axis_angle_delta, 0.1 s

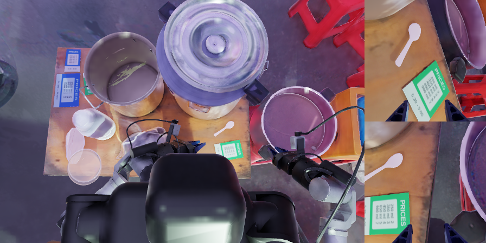R 200 -360 162, 55 30 -78, 14 -95 -28, 31. L 229 -84 102, 35 -81 -47, -29 -57 77, 35. Camera 126 -6 1151, 18 0 -98, 0 -100 0

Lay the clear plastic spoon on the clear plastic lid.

right position: 0.0 0.0 0.0; gripper: 3.2
left position: 2.5 -4.1 -2.9; rotation: 0.33 -0.81 -0.49 24.3; gripper: 3.6
